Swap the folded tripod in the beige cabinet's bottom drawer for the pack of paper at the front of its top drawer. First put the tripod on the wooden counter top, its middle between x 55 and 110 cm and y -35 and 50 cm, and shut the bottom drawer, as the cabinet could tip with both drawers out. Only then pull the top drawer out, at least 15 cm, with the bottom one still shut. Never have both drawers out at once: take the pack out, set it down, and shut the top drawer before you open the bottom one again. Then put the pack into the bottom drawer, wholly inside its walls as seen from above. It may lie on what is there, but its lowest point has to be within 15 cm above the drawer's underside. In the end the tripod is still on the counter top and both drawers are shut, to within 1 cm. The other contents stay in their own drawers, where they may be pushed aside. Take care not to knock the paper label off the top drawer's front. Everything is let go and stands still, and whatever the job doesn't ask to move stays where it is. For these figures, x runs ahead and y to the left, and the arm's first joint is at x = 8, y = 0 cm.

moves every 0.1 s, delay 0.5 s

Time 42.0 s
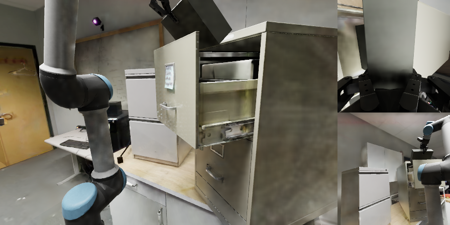C513 R515453409566572523568431523052

hold
hold
hold
R499501504500500501490
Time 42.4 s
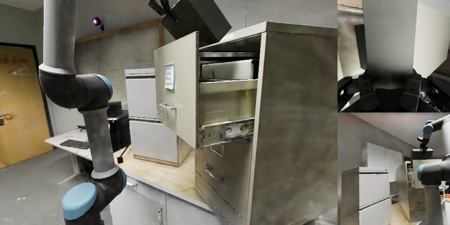C513 R515452409567571522567430523052

R497503515499500502490
R495506529499500504490
R492507542499499504490
R490508549499499504490
R487506552498499502490
R486504549
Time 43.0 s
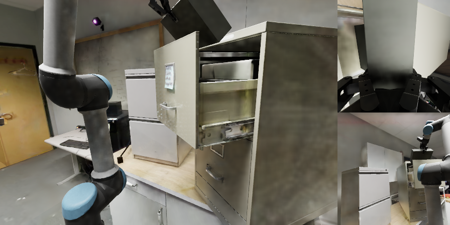C513 R514452410566571522568430523052

R488502541
R492502527
R497501512
R500500502
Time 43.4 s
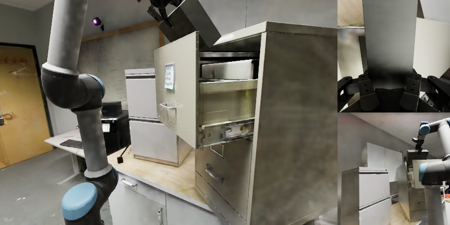C513 R511454424563575522570433525052

hold
hold
hold
R499500503
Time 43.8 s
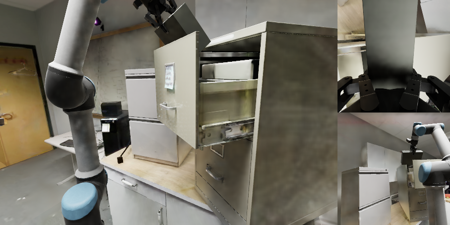C513 R507455438562575522571434526052

R494500515
R487499532500500499490
R478497546501500497490
R471494554503501495490
R465492556504501494490
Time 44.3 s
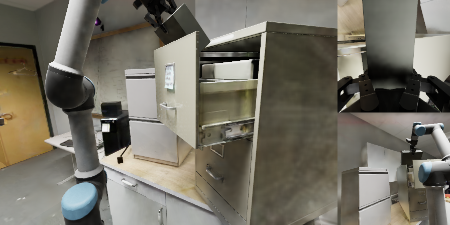C513 R507455438562575521571434526052

R464491553505500495490
R467493543504500495490
R477494528504500497490
R489497513
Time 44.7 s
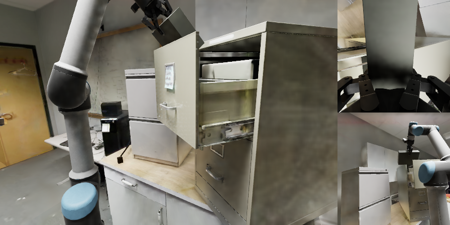C513 R501455450564574522570433525052

R498498503
hold
hold
hold
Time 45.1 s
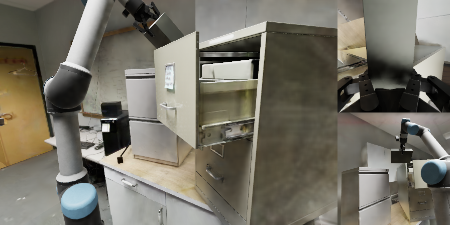C513 R489452467568569525565427521052

R500502500
R500507503499499501490
R498515506498498502490
R496524509497496504490
R492533512496496506490
R490541513496495507490
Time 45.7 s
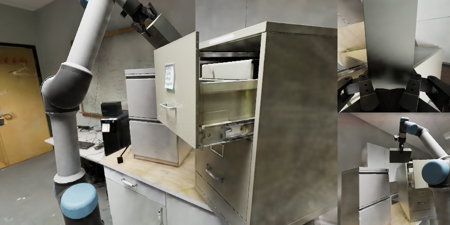C513 R487452469569568526565427520052

R487550514495494508490
R484559513495493509490
R479567512494492510490
R476574510494492510490
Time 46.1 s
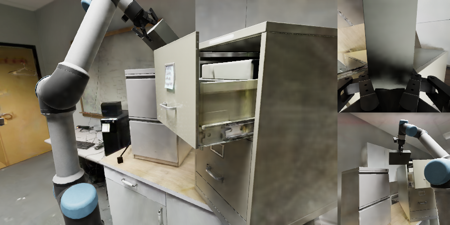C513 R487458472565571526567430524052

R472580507494492510490
R470584504494493510490
R466587500494493510490
R464588496494493510490
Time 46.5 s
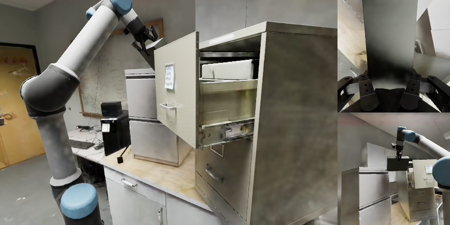C513 R482480478554580526573440534052

R463587493494493510490
R463585490494493510490
R464580488494494509490
R465573487495494508490
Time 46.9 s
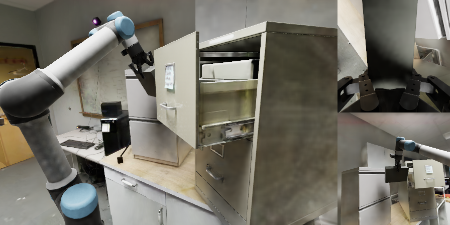C513 R474507480542587524576452544052

R469563487496495507490
R474552488497496506490
R480538490498497505490
R487523493499498503490
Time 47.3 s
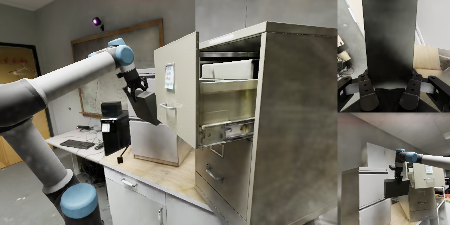C513 R461538478529594519577465553053

R493510496
R498503498
R499500500
hold
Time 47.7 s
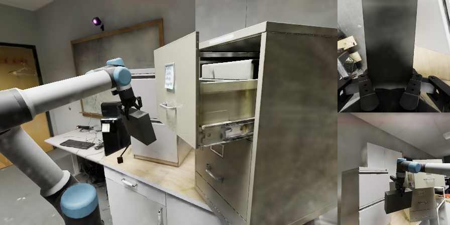C513 R451560474520597516577475559054

hold
hold
R503507505
R515525521497498502490
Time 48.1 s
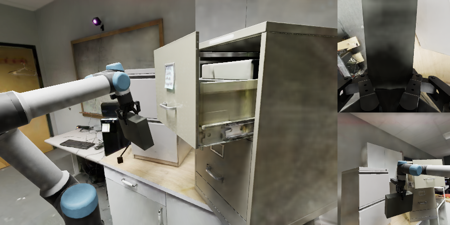C513 R449564473518597516576476560054

R530552541494496505490
R541580556492494507490
R543601559492494508490
R539614553491493509490
R531613542492494509490
R521598528493495508490
R512567515496497505490
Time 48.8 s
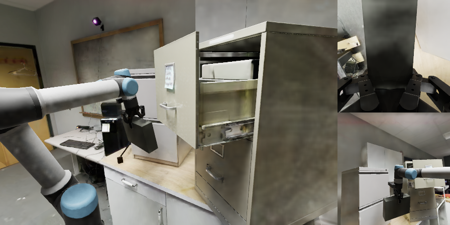C513 R456575482514598512575481563054

R505533505497498503490
R501510500
R500502499
hold
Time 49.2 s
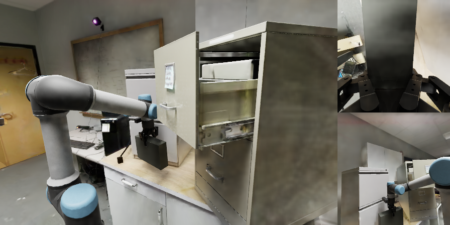C513 R469613500504600503571495570054

hold
hold
hold
hold
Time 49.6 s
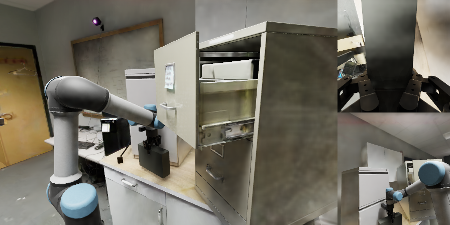C513 R471626503500600500569499572054

hold
R500505500
R500510500
R500514500
R500514500
R499512499
R499509499
R499507499
R499507499
R499506499500500500525
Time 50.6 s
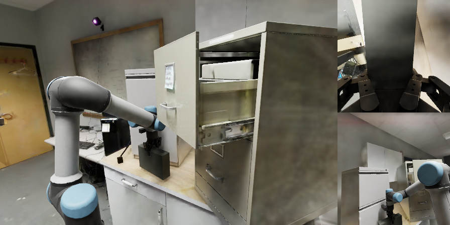C513 R471629503500600500569500572054

R499504499500500500525
R499503499500500500525
R499503498500500500519
R499487498500500500508
